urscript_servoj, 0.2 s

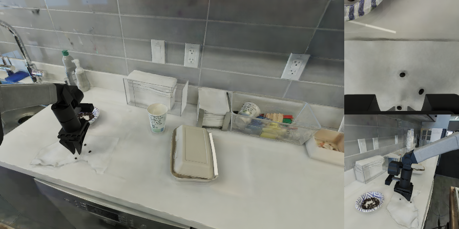R joints 16 120 94 -58 0 0, 364 103 30, 9 2 -100, 27 -96 1, 20. Camera 53 -374 564, 75 24 -62, 32 -95 2
servoj([0.2778, 2.1026, 1.6337, -1.0110, 0.0066, 0.0035])
rq_move(185)

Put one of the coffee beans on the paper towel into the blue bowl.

servoj([0.2801, 2.1248, 1.6042, -0.9943, -0.0015, 0.0132])
rq_move(186)
